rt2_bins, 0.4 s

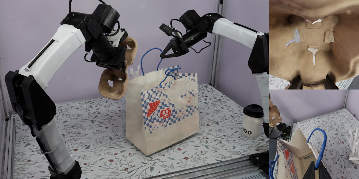R 351 -70 344, 2 88 -47, 97 -14 -22, 5. L 176 172 379, 48 -51 -71, -73 -68 0, 33. Camera -772 430 721, 87 -29 -40, -32 -95 0

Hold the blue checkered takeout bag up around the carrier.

0 127 128 128 128 128 128 255 128 128 128 128 128 128 176
